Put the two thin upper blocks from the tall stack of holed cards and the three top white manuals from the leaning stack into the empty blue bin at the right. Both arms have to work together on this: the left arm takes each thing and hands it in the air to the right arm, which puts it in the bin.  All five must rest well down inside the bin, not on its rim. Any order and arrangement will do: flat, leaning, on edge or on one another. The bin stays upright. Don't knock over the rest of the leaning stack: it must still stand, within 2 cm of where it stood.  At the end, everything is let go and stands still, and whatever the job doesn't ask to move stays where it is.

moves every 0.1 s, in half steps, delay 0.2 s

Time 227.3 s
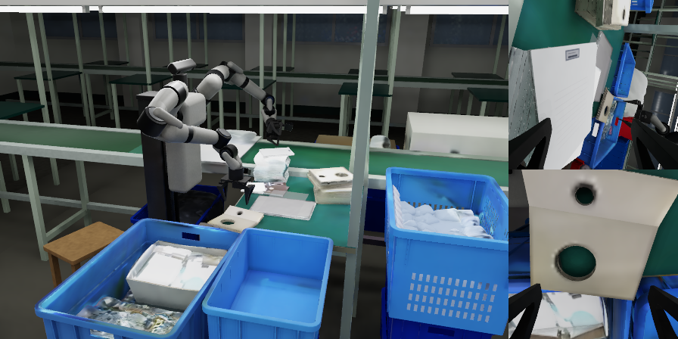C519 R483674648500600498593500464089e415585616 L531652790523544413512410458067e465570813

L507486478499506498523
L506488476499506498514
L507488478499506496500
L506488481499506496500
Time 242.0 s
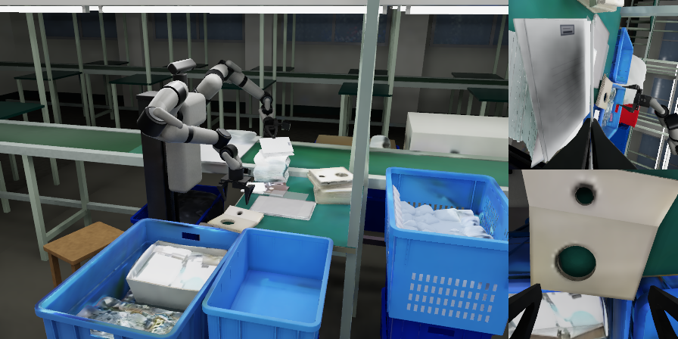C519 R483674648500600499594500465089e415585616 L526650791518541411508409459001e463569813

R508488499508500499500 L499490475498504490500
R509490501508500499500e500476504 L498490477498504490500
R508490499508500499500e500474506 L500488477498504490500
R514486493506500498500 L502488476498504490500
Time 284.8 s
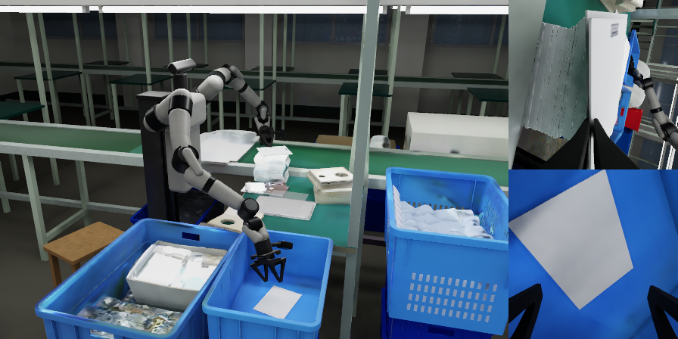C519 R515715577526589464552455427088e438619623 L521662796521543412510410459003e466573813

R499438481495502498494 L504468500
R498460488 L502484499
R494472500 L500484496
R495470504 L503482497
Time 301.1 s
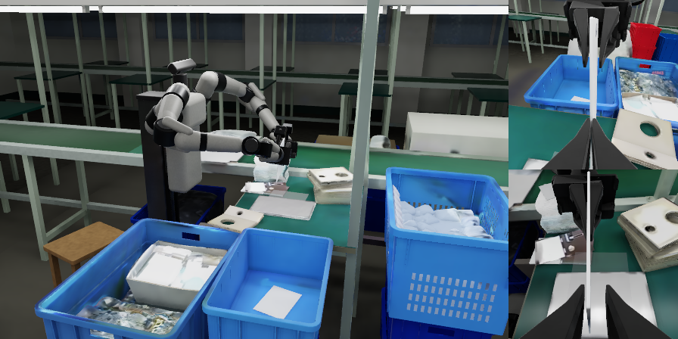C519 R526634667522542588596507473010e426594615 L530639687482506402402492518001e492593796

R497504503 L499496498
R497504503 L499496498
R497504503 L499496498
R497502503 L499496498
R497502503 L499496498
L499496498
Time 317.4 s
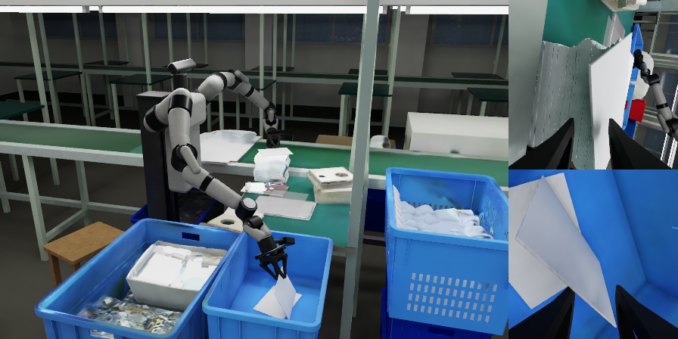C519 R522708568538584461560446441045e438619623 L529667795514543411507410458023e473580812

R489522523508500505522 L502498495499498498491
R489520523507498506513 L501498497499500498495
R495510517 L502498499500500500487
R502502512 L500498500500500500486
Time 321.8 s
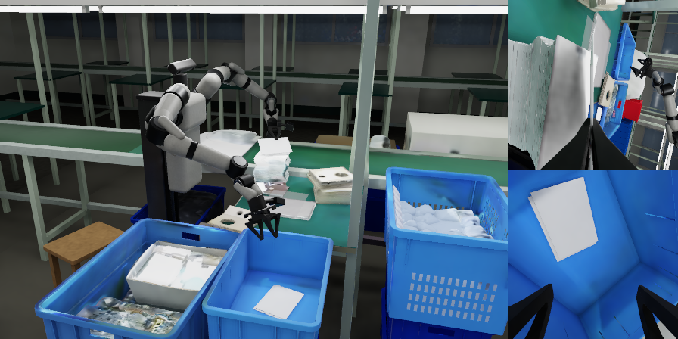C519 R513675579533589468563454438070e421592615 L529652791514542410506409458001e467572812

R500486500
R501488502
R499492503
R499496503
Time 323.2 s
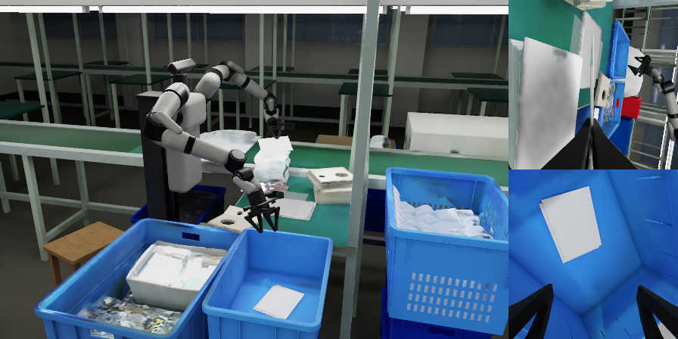C519 R512671582534590473565457437070e419589615 L529649785514539409500408461001e465570812

R507486514508496497500 L499488481499504492499
R508486516508494497495 L501490480501504491499
R509482518508494497495 L502492478500504489499
R509478520509494497500 L500492472498506488499
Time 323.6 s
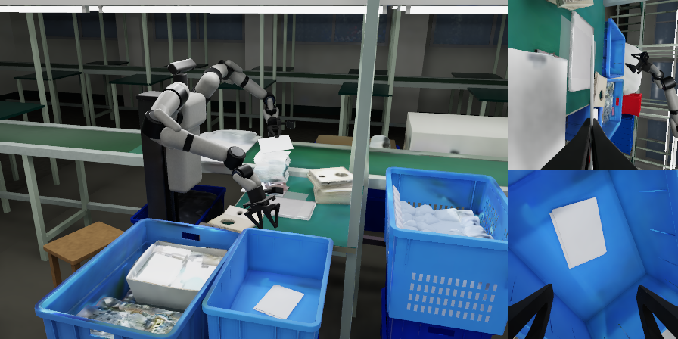C519 R513669586534592480567461436068e418587615 L529646780514536408492408462001e463568813

R511476519509494497500 L499492475498506488499
R509478520509494497500 L501492474500506487499
R510478522509494497500 L501492474500504489499
R508480516507494495500 L501494478499502492499
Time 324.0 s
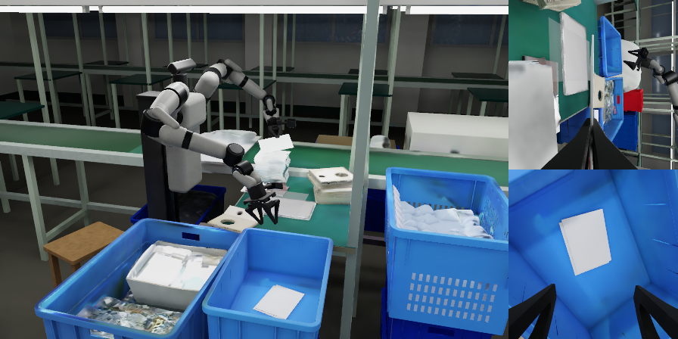C519 R513667590535593487568465436065e417586615 L529645774512533406483408465001e462568813

R510480516507494495500 L501494478498504490499
R509480518509494497500 L501496478500506487499
R511476524509492497500 L500496472500506487499
R511474524509492497500 L500498472500506487499
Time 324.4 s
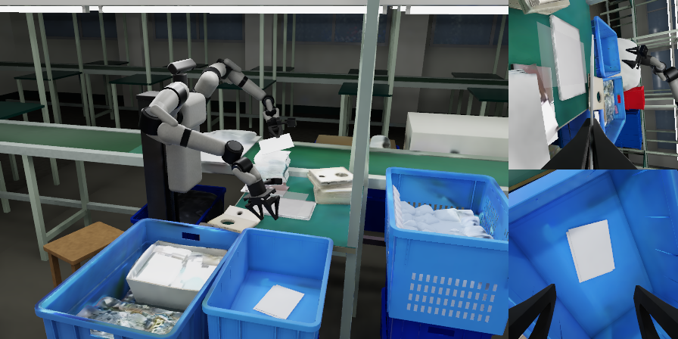C519 R514665594536593494570468436065e415584615 L530643769512530405476408468001e462567813

R511474524511494496500 L500498472500506487499
R509478520509494497500 L501498474500506487499
R509478520508494497495 L499500475500506487499
R508478523509492497495 L499502473500506487499
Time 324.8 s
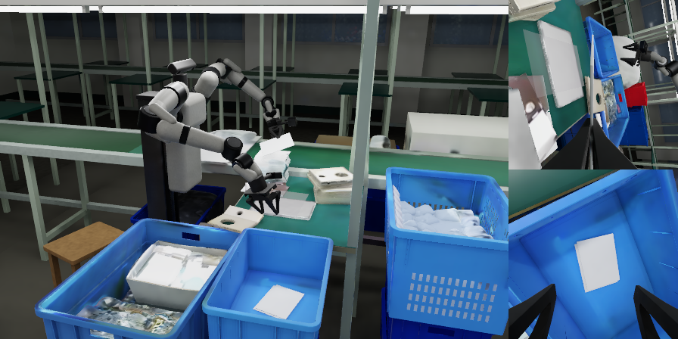C519 R514662598537593501572472437065e415583615 L530642764511528405469410470001e461567813

R512474526511492496500 L498502471500508487499
R511474524511494496500 L499500468500508487499
R509476524509492497500 L500500466499508485499
R508480521507492495500 L499502473500506489499
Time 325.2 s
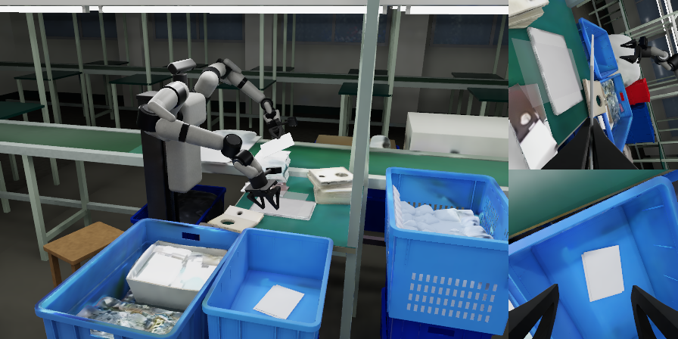C519 R515658603538592510574476437061e414582615 L530641759510524404459412474001e461567813

R509478518508494497500 L499502473498506490499
R509476520509494497500 L499502473500506487499
R511474524511492496500 L498502467499508485499
R509476524511494496500 L496502467500508487499
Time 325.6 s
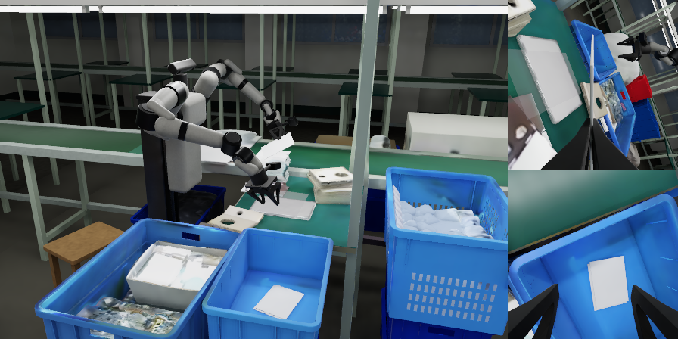C519 R516656608538591517577480439061e413581615 L530641753509521403452416477001e462568812

R508478523511494496500 L499502468500508487499
R509478518507494495500 L497504474498506490499
R509478520507494495495 L499504473498506490499
R508478523509492497495 L498504471500508487499
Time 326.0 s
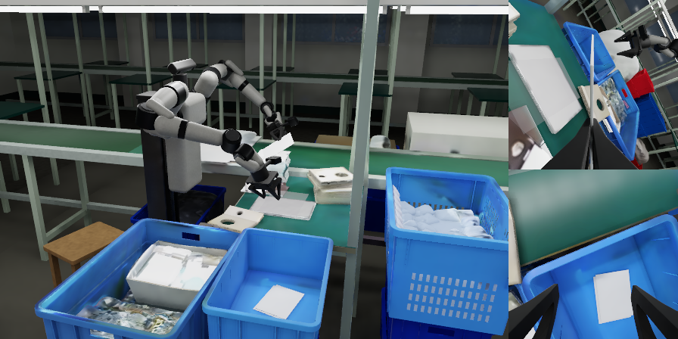C519 R516653612538589525578483440060e413580615 L530640748507519402445419480001e464569812

R509474524511492496500 L498502467499508485499
R509474524511494496500 L498502465497508486499
R508476523509494497500 L496504467500508487499
R507480519508494497500 L495506474501506491499
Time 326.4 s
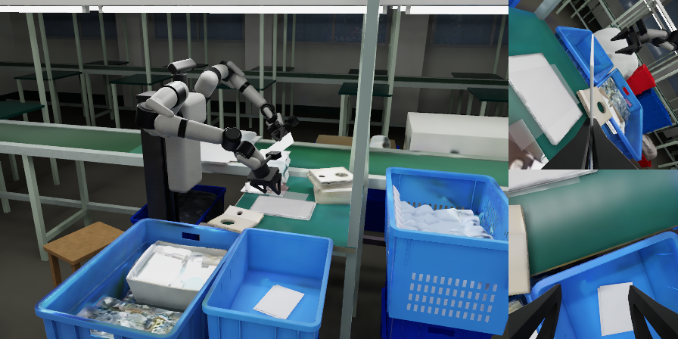C519 R517650617538586533581487442056e413580615 L531639742504516401436425486001e465570812

R509478520509494495500 L497504474498506490499
R509476524509492497500 L498502471498506488499
R509476524509492497500 L496504465498508488499
R509476524511492496500 L498502465499508485499
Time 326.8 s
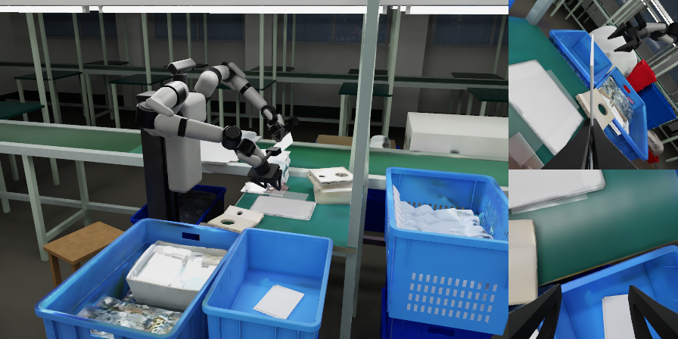C519 R517647621537584540582490444056e413579615 L531639737501514401430429489001e467572812

R509476524511492496500 L498504467499506485499
R509480518508494497500 L497504474498506490499
R509482520509494497494 L497504474498506490499
R511478524511494494494 L498502471498506488499
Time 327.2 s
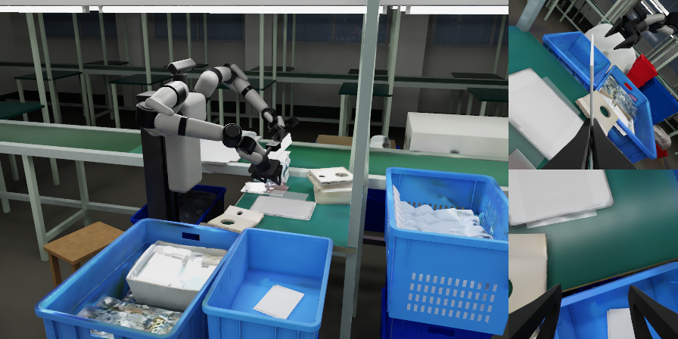C519 R518644625536581546584493447056e413579615 L530639732499512401425434493001e469573811

R509476524511494494500 L498500467497506486499
R508478523509494497500 L498500465497508486499
R508478523509492497500 L500500466499508485499
R509480520509494497500 L500502472500506489499
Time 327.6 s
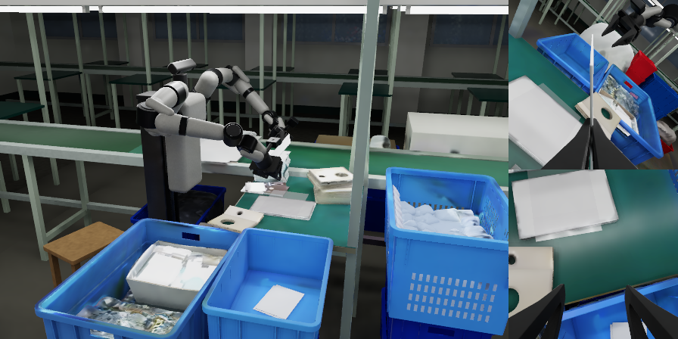C519 R518641630535577554586496449050e414580615 L530639726495510401420441498001e472576810

R508480521509494497500 L501502474498504488499
R508480521509494497500 L500502472497506486499
R511478524511494496500 L500500466497508486499
R509478524511494496500 L500498466497506486499
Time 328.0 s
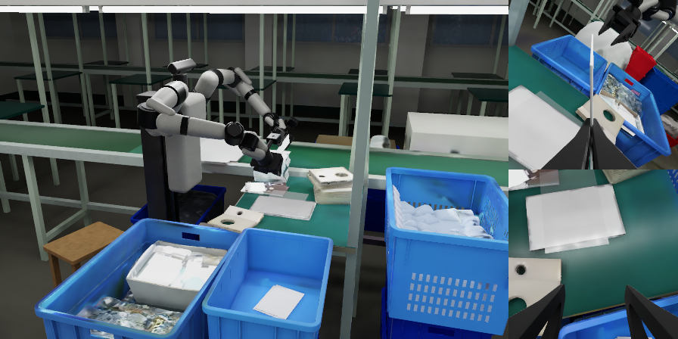C519 R519638634533573559588498453050e414580615 L530638722492509401416446502001e475578809

R508478523511492496500 L503500469499504485499
R508482516509494495500 L502504476500504489499
R511482517509496495495 L503502473498506488499
R509484518509496497495 L503502473497506486499
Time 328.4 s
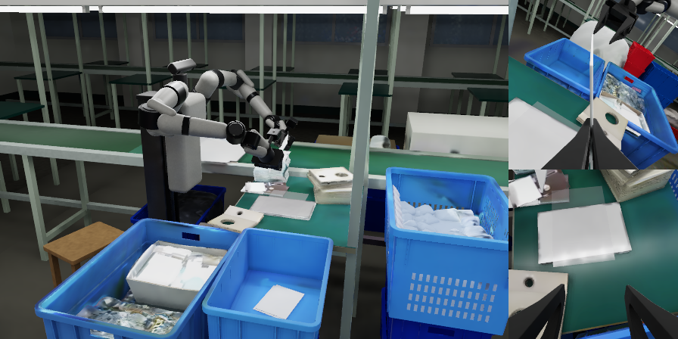C519 R520634640531568567590501457050e415580615 L530638715488507401412454507001e478581808

R509482524511494496500 L504502471497506486499
R509480524511492496500 L502502470499506485499
R508482523512492498500 L503500469498504484499
R508484516509496497500 L501500474498504488499
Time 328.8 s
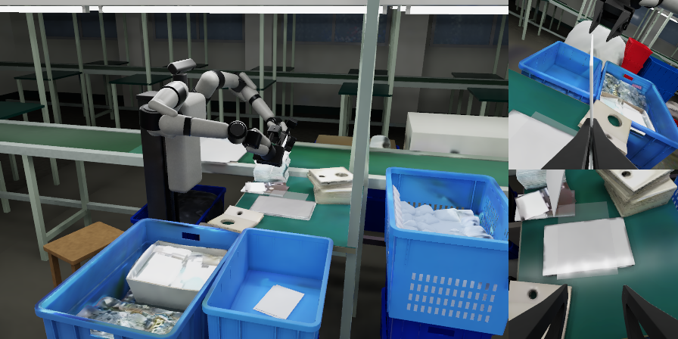C519 R520631644529563572592503460045e416581615 L530637709484506401408462512001e481583806

R508490516509496497500 L504502475498504488499
R508492521509494497500 L503502473497504486499
R509492524511494496500 L503500469497506486499
R511492524511494496500 L501500468497506486499
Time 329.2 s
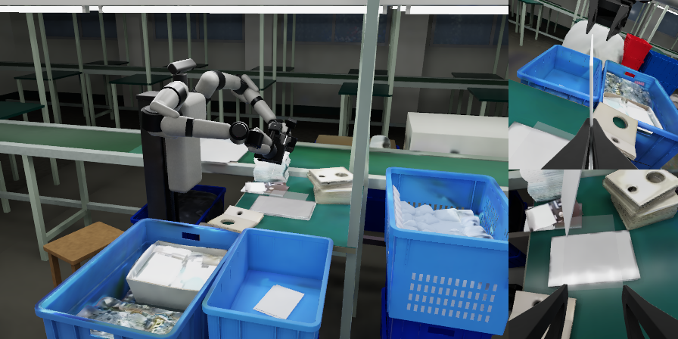C519 R521630648527558576593505463045e418583615 L530637705482506402406468515001e483585804

R510492522511494496500 L503500469497506486499
R509494518509496497500 L502502476498504488499
R509500518508496497500 L504500475498504488499
R509504520509496497500 L502500471497504486499
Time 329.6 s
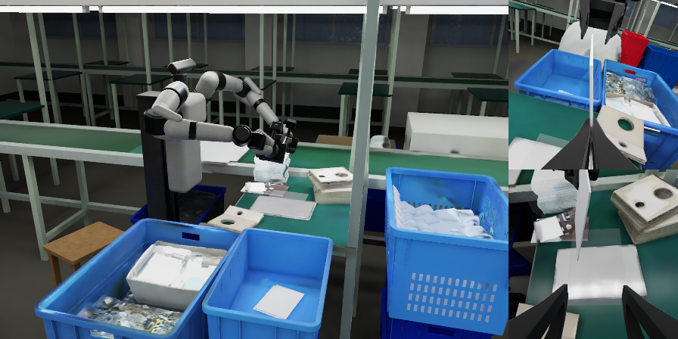C519 R522629653525552582594506467045e420585615 L530636699478505403405477520001e487589802

R511506524511494496500 L503498469497504486499
R510508522511494496500 L502500470497506486499
R509506518509496497500 L504502475498504488499
R509502518508496497500 L502500478498504488499
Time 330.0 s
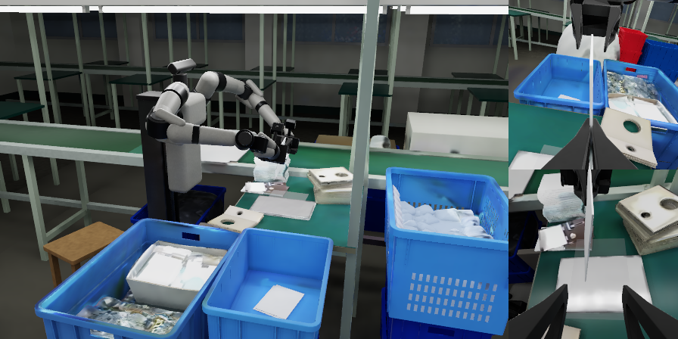C519 R523630657522547585595508471045e422588615 L530636694475505403404485524001e489591799

R509500512505498496500 L500502483497502492499
R509502512 L503498484
R508504510 L501500487
R509504512 L500498489
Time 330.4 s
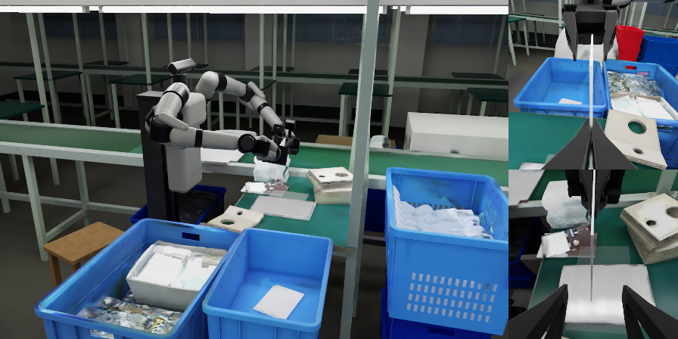C519 R523632661520543588596508474045e424591615 L530636690473504404404490527001e491593797

R508504510 L500496489
R506506511 L500496489
R504508511 L498496490
R504508511 L499496492
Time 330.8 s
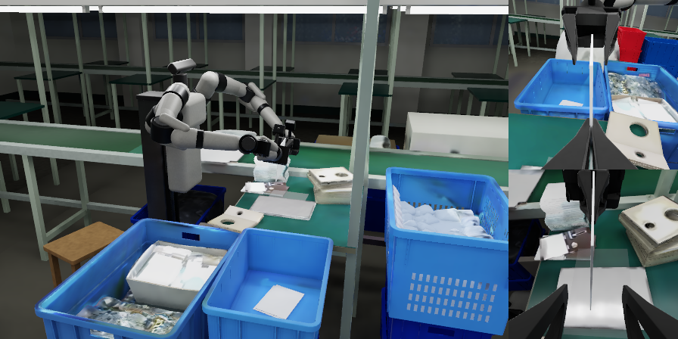C519 R524632662521542588596508473045e424592615 L530636689473504404404490526001e492594796

R504506511 L498494490
R503508509 L498494488
R503508509 L498492488
R506510511 L498492490
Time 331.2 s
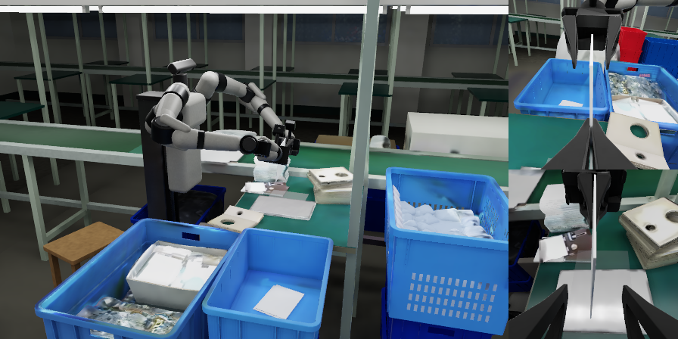C519 R525632664521542588596507474045e425592615 L530636688474504404404489526001e492594796

R504510511 L498492490
R504510511 L498492488
R503510509 L498492488
R504508511 L498492488
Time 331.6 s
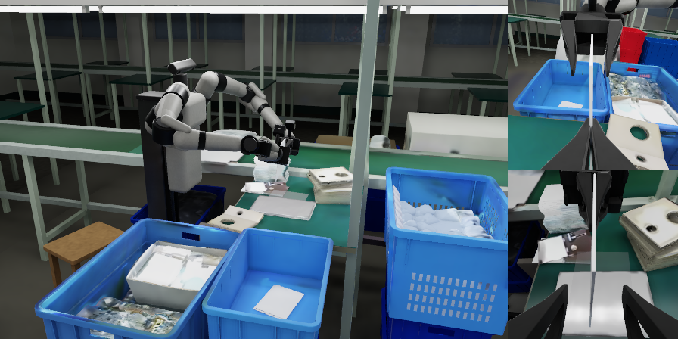C519 R525633666521542588596507474045e426593615 L530635686474504404404490526001e492594796

R503508509 L498494490
R502506506500500500460 L499494492
R503506501500500500460 L499496496
R502504499500500500469 L499496496
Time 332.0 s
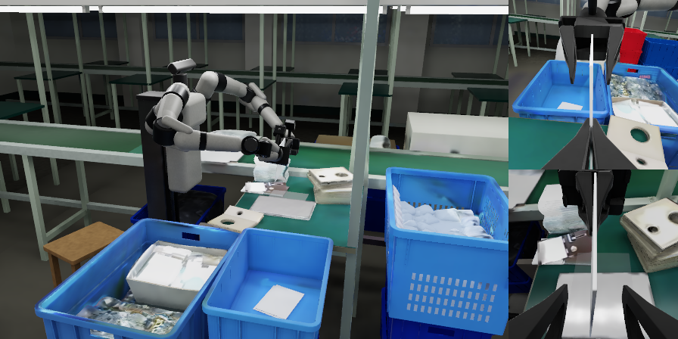C519 R525634667521542588596508474038e426593615 L529634685473504404404489526001e492594795

R502504499500500500489 L500496496
R504504499 L499496496
L497496497
L499496496
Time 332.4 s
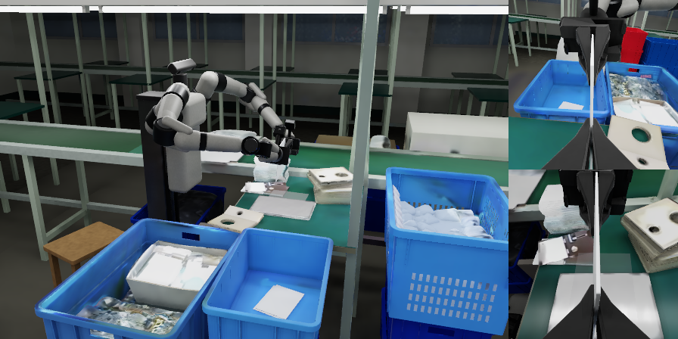C519 R525634668520542589596508474002e426594615 L530634685474505404404490525001e493594795

L497496497
L497496497
L499494496
L499496496
L499496496
L497498497
L497498497
L497498497
L497498499500502500519
L497498499500502500519
L497500499500502500516
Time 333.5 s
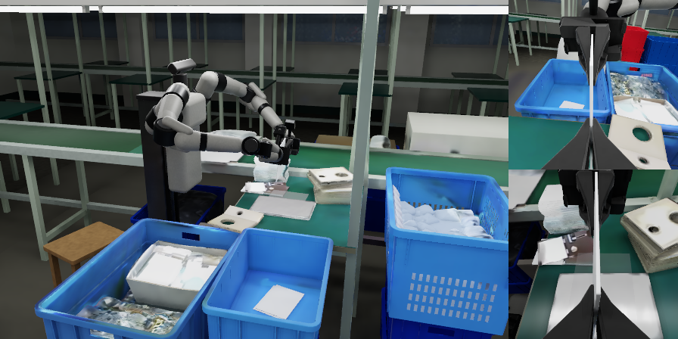C519 R525634668520542589596508474002e426594615 L530634685474505404404490525004e493594795

L507508508
L507510508
L507508506
L504506505
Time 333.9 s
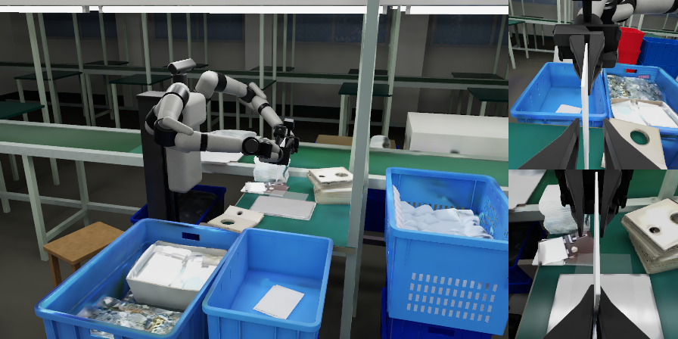C519 R526634668520542589596508475002e427594615 L529633684472504404404491527020e493594795

R498500488497502499499 L506504511502498499511
R495502476496502500499 L509502518504498499511
R495502468494504500499 L513502525506498498507
R494504466494504500499 L514502527506498498500
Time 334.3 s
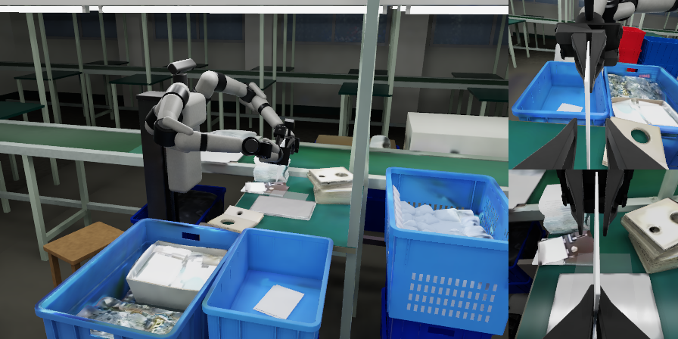C519 R525635667521543588596508474002e426594615 L529633685473505404404491527029e492593795

R494502466494504500499 L515500524505496496500
R494502466 L515500524505496496500
R497500474496502500499 L513500519
R499500473491504499499 L514500514508496497500
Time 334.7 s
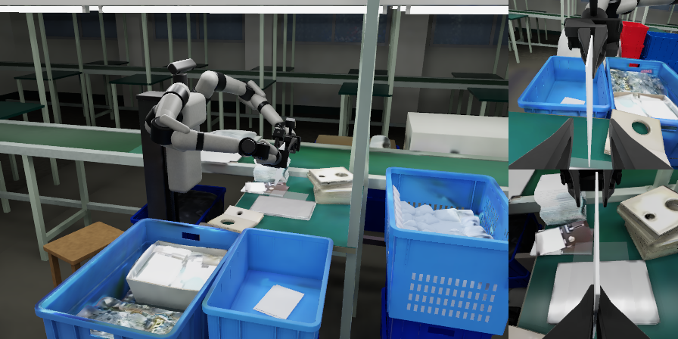C519 R524636661522546586595508471002e424592615 L532634690475508404403492525030e491591797

R498502471489508500499 L518504515513494495500
R496504467487510500499 L521504516514494493500
R496506465485510501499 L523502515514494493500
R496506472485508501499 L522504513514494493500
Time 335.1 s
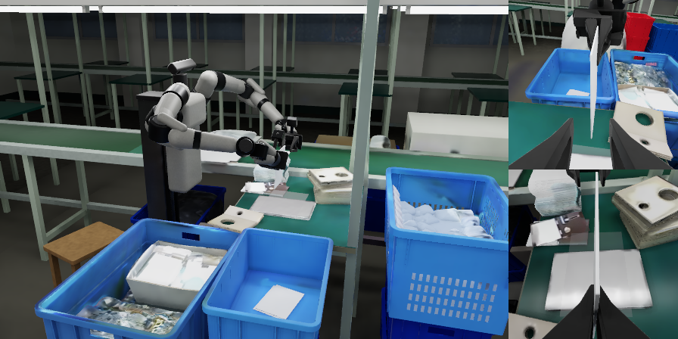C519 R524637655527551582594506466002e422590615 L534634692477515404403493522030e490589798

R496504484492506501499 L519502510511494494500
R498504484492506501499 L517504511509494495500
R497506480490506502499 L519506512512494493500
R496506472486508503499 L523506515514492493500
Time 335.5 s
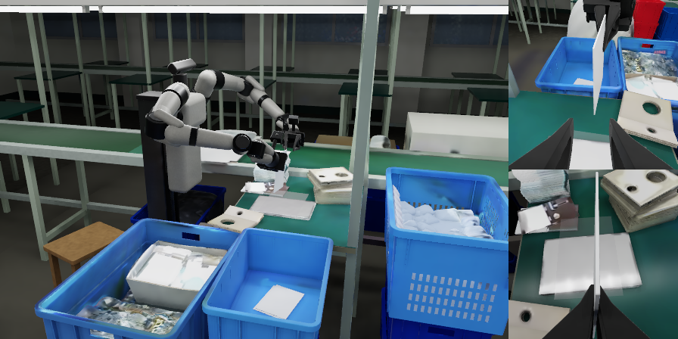C519 R523638650530556577592503462002e420588614 L537634694480522405402495519030e490586798

R495506470486510503499 L525504516514492493500
R496506472485510501499 L523508515515492494500
R496504484492504501499 L515506512509494497500
R496504484492504501499 L514504510509494495494
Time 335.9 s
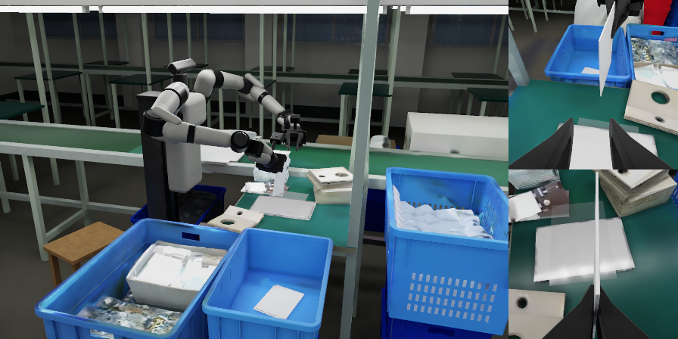C519 R523640644534564569589501455002e418585615 L541635696485532406401498515030e489583798

R498504477490508502499 L517508513512494493494
R495506470486510503499 L523508515514492493500
R496506472485508501499 L523506515514492493500
R497506474485508501499 L523506515515492494500
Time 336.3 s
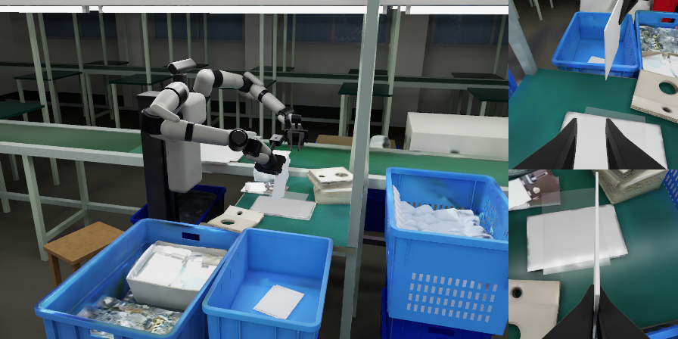C519 R523641639536569563587499451002e417584615 L544636698490539408401501511024e488582798

R496504484492506501499 L515504512509494497500
R496504484492506501499 L517504511509496495500
R496504478490506502499 L517508513512494493500
R496506472485508501499 L523508515514492493500
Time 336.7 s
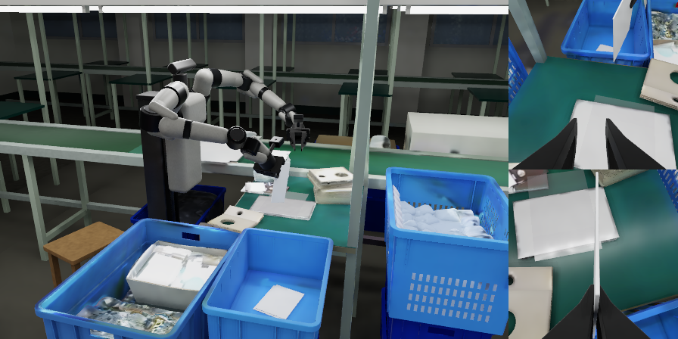C519 R522642635539573556585495448002e416582615 L547637700494546411400503509024e488579798

R497506469485510501499 L520506514514494493500
R496506472486510503499 L521506516515494494500
R496504484492504501499 L514504510509494497500
R498502484492504501499 L513504506509496495495
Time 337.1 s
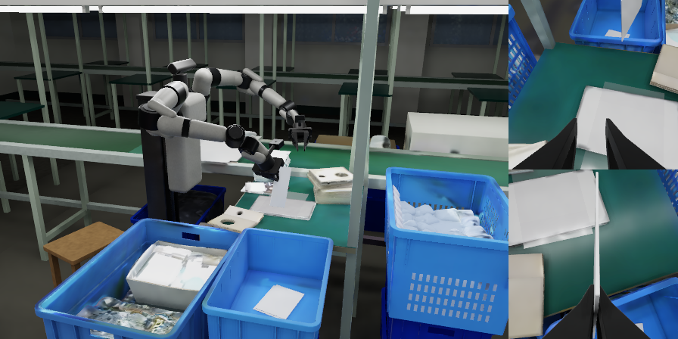C519 R522644629541578547582492443002e415581615 L551638703500554416400506504024e488578798

R498504477489508500499 L516510509512496493495
R497506474487510500499 L519510512514494493500
R494506472485508501499 L522508513514492493500
R496506472486508503499 L520508514514494493500
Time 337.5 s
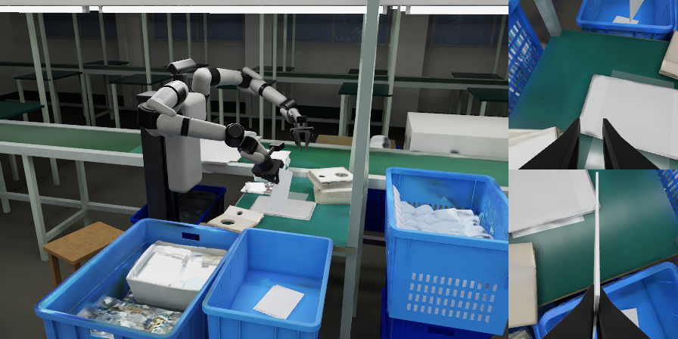C519 R522645624543581540579488440002e414580615 L554639705504560420400509502019e488577797

R498502484492506501499 L514506508509496495500
R498502484492506501499 L514506510509496495500
R496506478490506502498 L517510513511494496500
R496506472485508501499 L523512515515494494500
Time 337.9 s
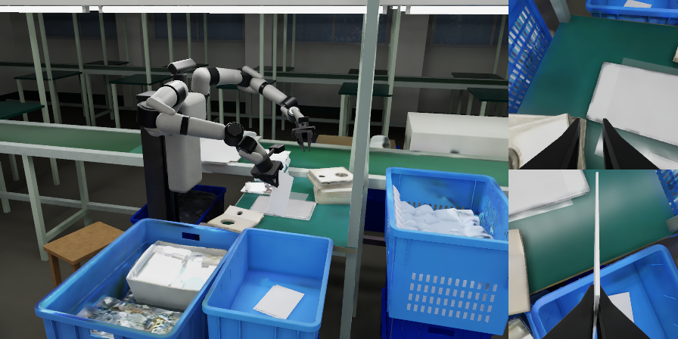C519 R521646619543584532576484437002e414579616 L557641707509565425401513499019e488576796

R497506469485510501499 L523510515514494493500
R495506470485510501499 L520510514514494493500
R499502485492504501499 L512506509509496495500
R497504486492504501499 L514508510509496495495
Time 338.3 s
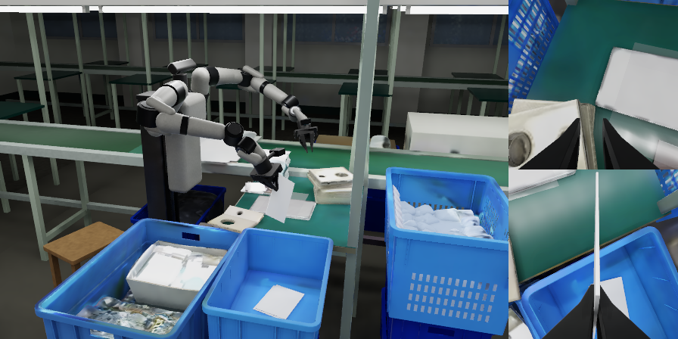C519 R520647613544587521572479434002e414579616 L561643711514572432401517497019e489575795

R496504478490506502499 L518510515511494494495
R496506472487508500499 L521512518514492493500
R499506473487510500499 L523512517514494493500
R498506471485510501499 L523510515514494493500
